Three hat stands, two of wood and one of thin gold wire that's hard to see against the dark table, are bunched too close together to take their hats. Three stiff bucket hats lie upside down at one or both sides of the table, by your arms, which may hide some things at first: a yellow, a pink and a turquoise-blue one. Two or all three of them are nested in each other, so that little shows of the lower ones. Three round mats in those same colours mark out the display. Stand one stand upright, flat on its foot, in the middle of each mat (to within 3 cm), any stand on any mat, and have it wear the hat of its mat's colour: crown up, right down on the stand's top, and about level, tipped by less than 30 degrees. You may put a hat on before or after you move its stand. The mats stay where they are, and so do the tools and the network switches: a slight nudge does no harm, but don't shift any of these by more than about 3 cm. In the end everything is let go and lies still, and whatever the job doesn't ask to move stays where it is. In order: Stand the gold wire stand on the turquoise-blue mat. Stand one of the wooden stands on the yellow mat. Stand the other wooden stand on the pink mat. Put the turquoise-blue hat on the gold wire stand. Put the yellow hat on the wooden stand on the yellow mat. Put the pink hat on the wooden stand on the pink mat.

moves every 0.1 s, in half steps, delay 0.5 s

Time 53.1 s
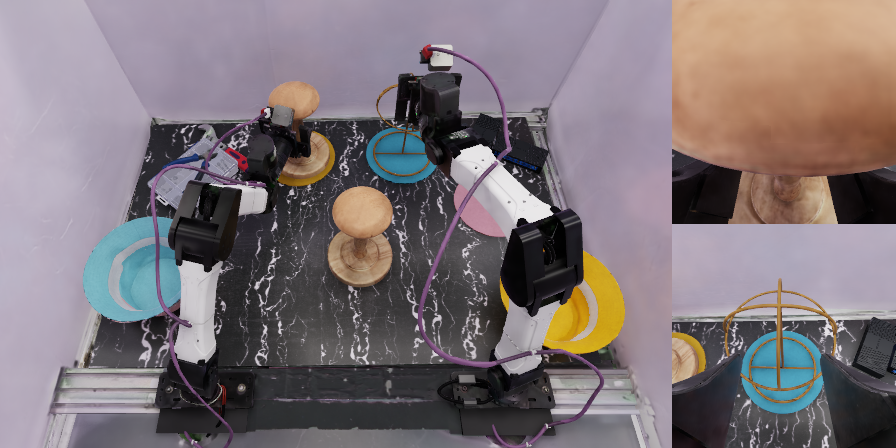C560 R542671432497529596600501502069 L469710447529499596596497471063

R481496454500498500500 L472480413474500508500
R480496449 L474468427482500507500
R483486428500498500500 L471472427480498510500
R487468419505500504500 L466494421475496514500
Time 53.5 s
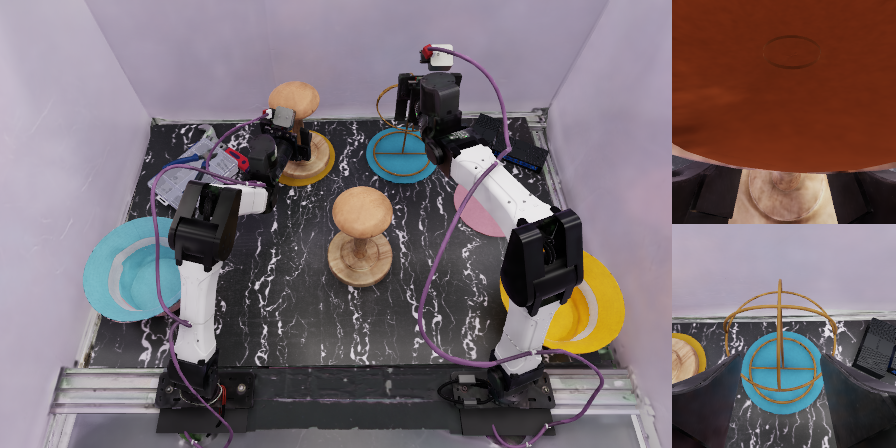C560 R542671432497529596600501502069 L468714446529505595596496471063

R493466411504502505500 L464518414465496517500
R487468406504500505500 L460516412466494520500
R485474408504500505500 L458510415466492522500
R486488403 L456514411465490524500
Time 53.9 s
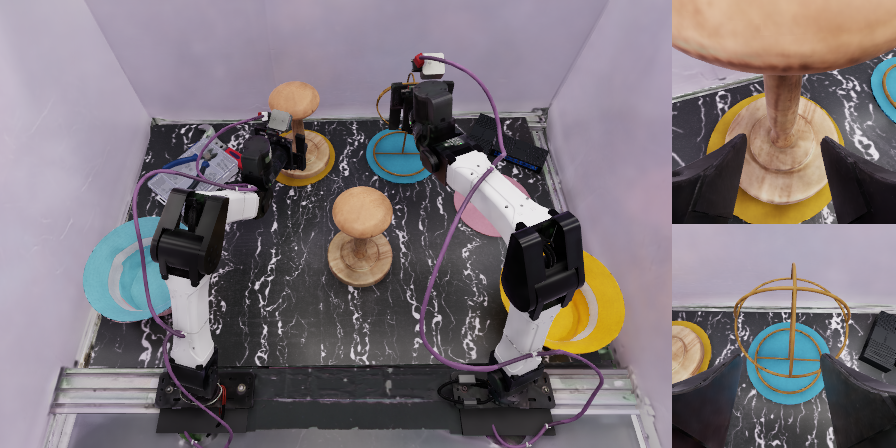C560 R537674428494531595600500506069 L466710436529516594596496471063

R496496430 L463522431472492522500
R497498429499504504500 L463528429471492523500
R500502426499504504500 L464532424468492524500
R497510409498502503500 L460532412466490527500
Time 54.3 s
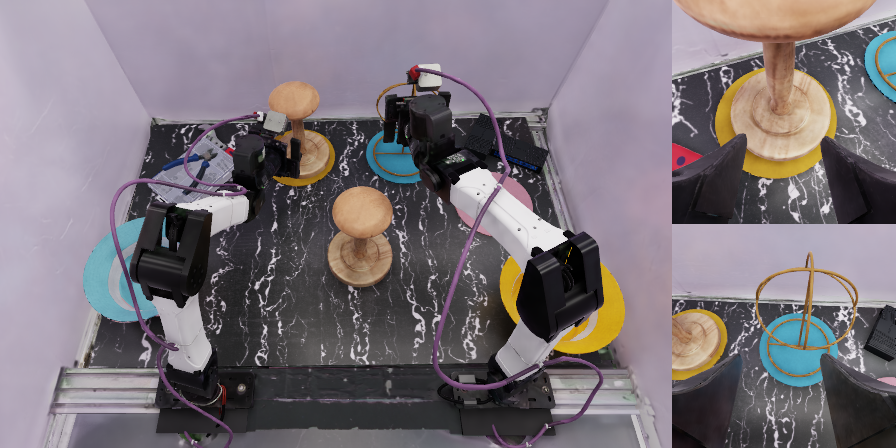C560 R533669415491529595600501509069 L463707425529529591596498471063

R497502429 L466520428475492521500
R500500428500504503500 L466516428475492524500
R504508426499504502500 L468522425472492524500
R499520410496502499500 L464524414467492528500
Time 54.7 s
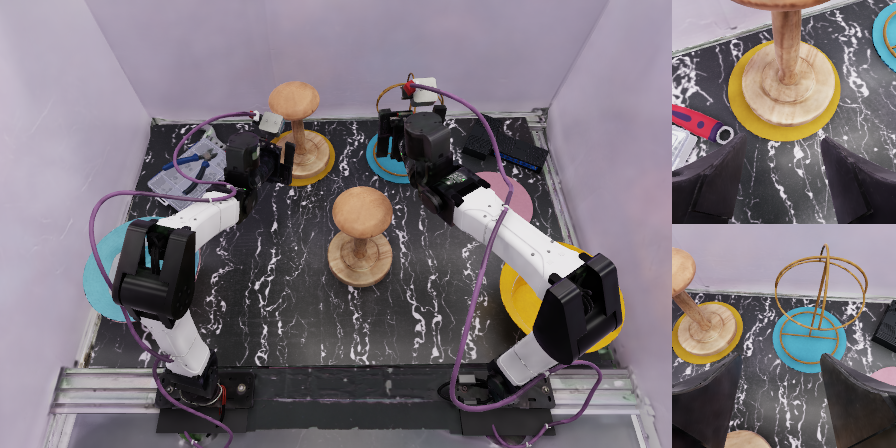C560 R529667404488527595599503512069 L458705416523542588596502473063

R502514430 L472518430475492524500
R506512430497504500500 L469508430475492524500
R509520427497504500500 L466504431476492527500
R503534411496502499500 L462500423472492529500
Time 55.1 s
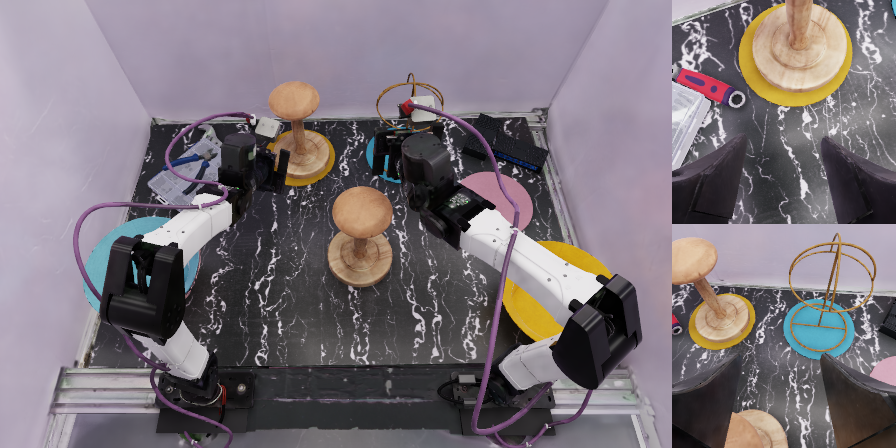C560 R525666393484525595599504515069 L454705408516553583597508476063

R506528430 L470492443481494523500
R510526435497504498500 L470484443484494523500
R511534434497504498500 L466484438481492526500
R504546416496502495500 L461486427477492528500
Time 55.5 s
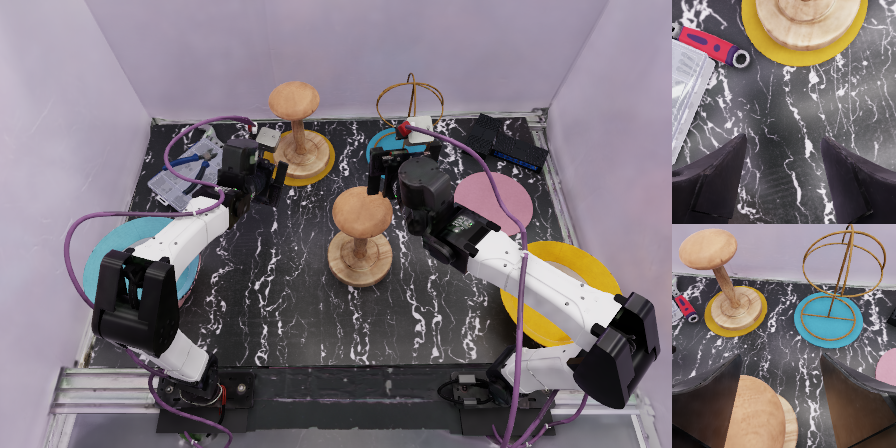C560 R522665382480524595598506519069 L451706398509565576596514477063

R507538436 L468484445482494524500
R512540442497506498500 L463484436481494526500
R513552445498506496500 L457486427476492530500
R513560445498504496500 L460486426476492530500
